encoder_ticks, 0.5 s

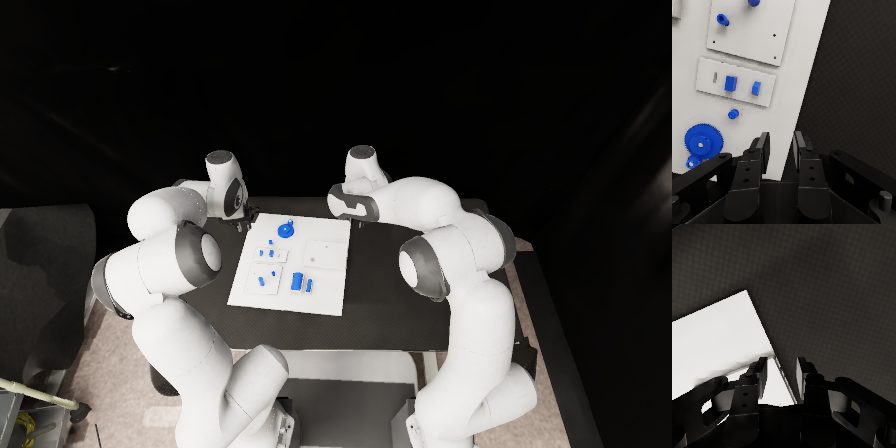R joints 16 27 4 -106 -3 133 6, 604 -31 137, 0 0 -100, -48 -88 0, 28. L joints 47 24 -39 -118 21 135 122, 580 353 140, 0 0 -100, -16 99 0, 23. Camera -154 41 1202, 57 0 -82, 0 -100 0
2227,2354,2099,841,2016,3562,2112,28,2586,2318,1609,708,2283,3583,3436,23

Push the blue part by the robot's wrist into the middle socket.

done
